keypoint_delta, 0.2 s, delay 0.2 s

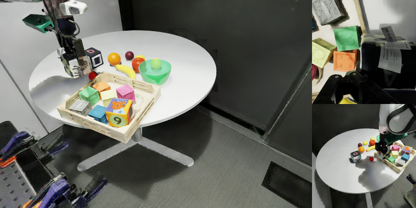R -320 335 632, 0 100 -3, -76 2 65, 76. Camera 492, -1 67 75, 100 1 0

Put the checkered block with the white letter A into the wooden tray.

R550503458473501533532498481
